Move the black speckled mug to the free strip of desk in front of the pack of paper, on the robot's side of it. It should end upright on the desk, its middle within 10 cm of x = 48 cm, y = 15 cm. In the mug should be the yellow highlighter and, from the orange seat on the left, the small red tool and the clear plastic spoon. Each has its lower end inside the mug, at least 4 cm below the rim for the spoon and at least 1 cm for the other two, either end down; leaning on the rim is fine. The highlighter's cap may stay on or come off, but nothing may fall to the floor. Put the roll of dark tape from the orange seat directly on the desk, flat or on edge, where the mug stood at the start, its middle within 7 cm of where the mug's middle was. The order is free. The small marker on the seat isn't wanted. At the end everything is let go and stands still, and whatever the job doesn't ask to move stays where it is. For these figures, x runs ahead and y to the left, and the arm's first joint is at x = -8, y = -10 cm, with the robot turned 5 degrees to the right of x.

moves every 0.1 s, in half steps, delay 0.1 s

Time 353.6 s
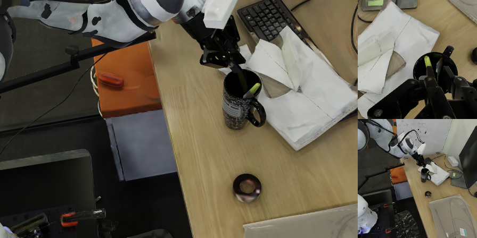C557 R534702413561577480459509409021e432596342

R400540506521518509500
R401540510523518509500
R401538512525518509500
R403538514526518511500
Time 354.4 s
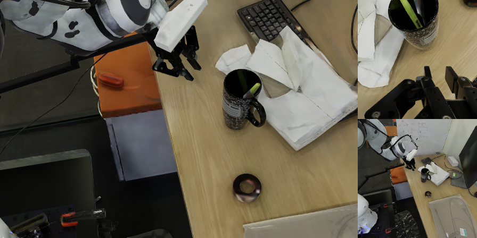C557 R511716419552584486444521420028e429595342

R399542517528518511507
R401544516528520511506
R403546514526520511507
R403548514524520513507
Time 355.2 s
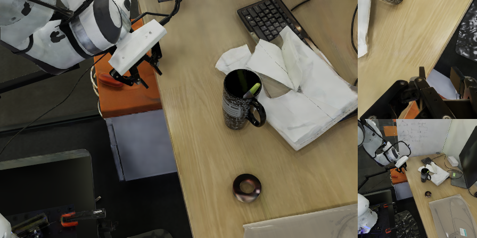C557 R486731425543590497429531437044e427596345

R420558518518516516506
R435546514514512514500
R433550512514512516508
R433554514514514518508
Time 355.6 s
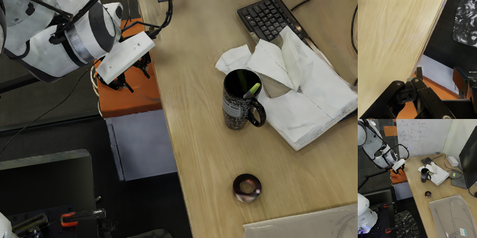C557 R477738427537593501423531444050e428597348

R425562515517516520507
R439550512512512517500
R439554510510512519507
R437560512511512521507
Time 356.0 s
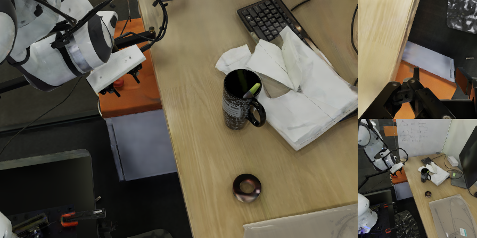C557 R469746429530595505418528450058e430600352

R431568513513512525506
R429578511512512529507
R433586508510512533507
R439584510508512533505
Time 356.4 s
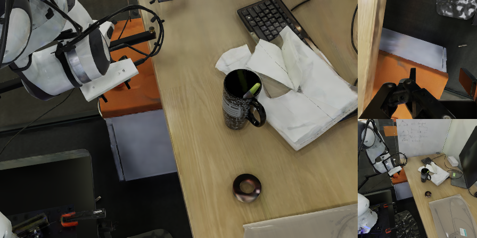C557 R460756431519598508413521456072e434604357

R449588508507508537507
R457590511505506540508
R468580514506502535506e593568521
R470584522507502537507e606582513
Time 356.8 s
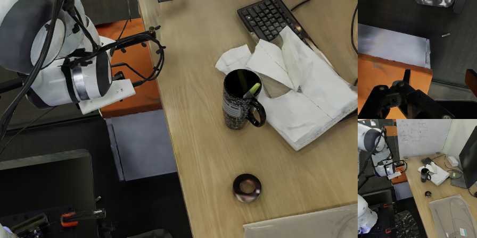C557 R453769429503600508408506461079e444612362

R469588524509500539507
R471572528508500535505
R474576535513500537500
R477578541515500536500
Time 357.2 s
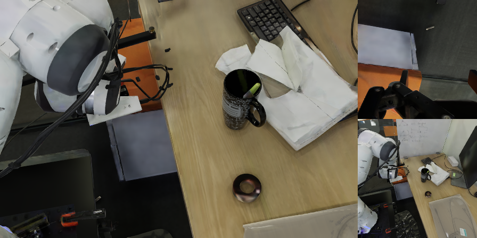C557 R449781429487599509408491461086e458624363

R476580553519500536500
R480580563522500533500
R486574582530500529500
R492566598535502526500
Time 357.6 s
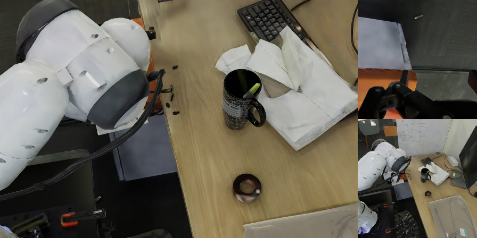C557 R447791433474596514410481460086e470637361

R496544583529502519500
R503530590533502510500
R513518601537502503500
R512508595536500500500
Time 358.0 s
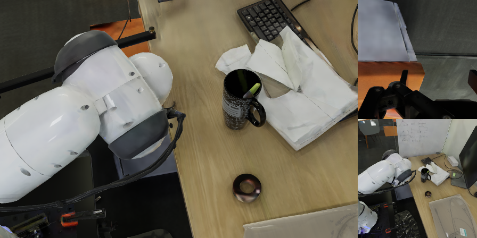C557 R447800444467590528411480459086e478654359

R517504601538500497500
R518500598538500495500
R520500594537500493500
R517498574530500496500
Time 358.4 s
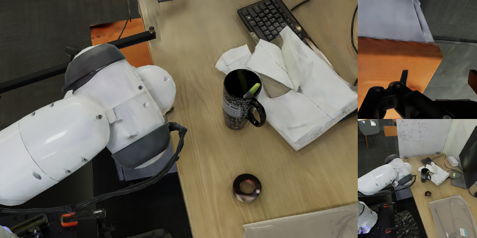C557 R448802456468585541411488457086e479663360

R516498564528500497500
R515494559524500495500
R515490555524500495500
R514490551522500495500
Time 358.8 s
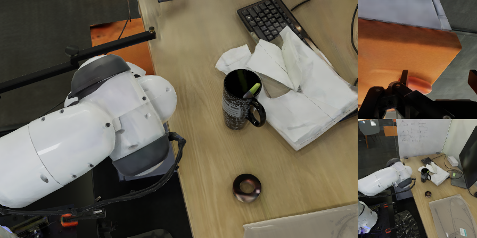C557 R450803462470582549410493457086e479670360

R512490545520498496500
R511490541518498498500
R511488539516500498500
R513488539516500498500
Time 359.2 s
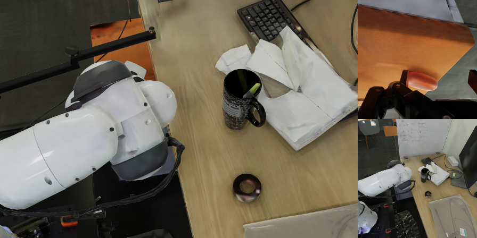C557 R450804466471580553410496456086e479674360

R512486535516500496500
R510486529514500496500
R509486521512500499500
R506484517510498499500
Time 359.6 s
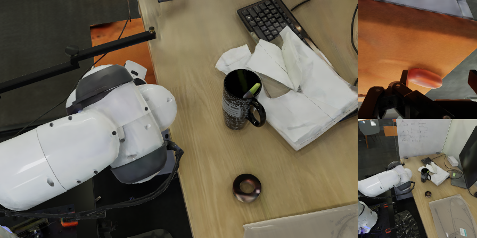C557 R451804469472578555410498457086e478677360

R506484517510498499500
R508482515508498499500
R507486511506500499500
R505492505
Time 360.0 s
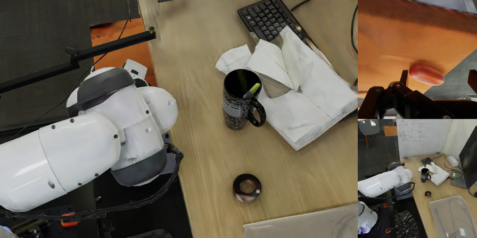C557 R452802470472577558410500456086e479678359

R502496502
hold
hold
hold
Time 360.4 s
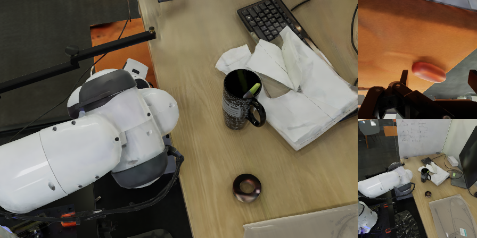C557 R452802471472576559410500457086e479679359

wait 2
R493508523504502500500
R485516542506502499500
R482522551506504499500
R483528555
R486528550
R492526545502504500500
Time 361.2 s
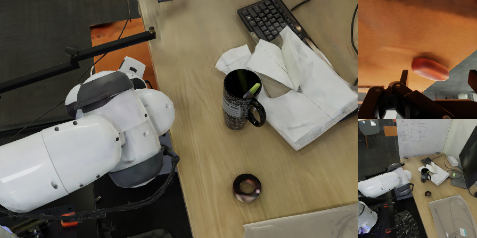C557 R449804477472574561410501457086e477683361

R495522539
R498520531
R497520527
R497518525
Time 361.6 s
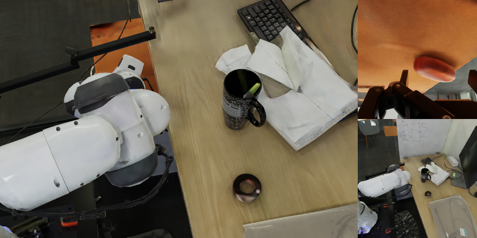C557 R449806481473573563409502458086e474687363

R495518523
R495520523
R494518517
R496516513
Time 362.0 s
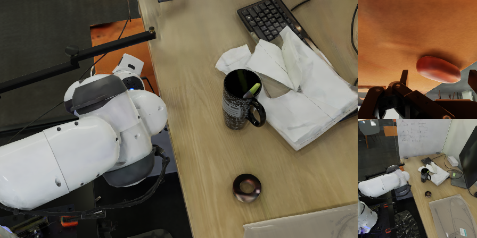C557 R448807484473572564409502459086e473689364

R497512508
R497510504
R497508504
R494508503
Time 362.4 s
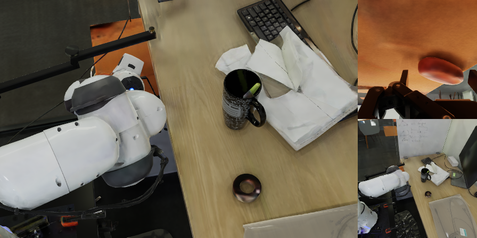C557 R449808484474573563409502459086e472690365

R494506503
R496504502
hold
hold
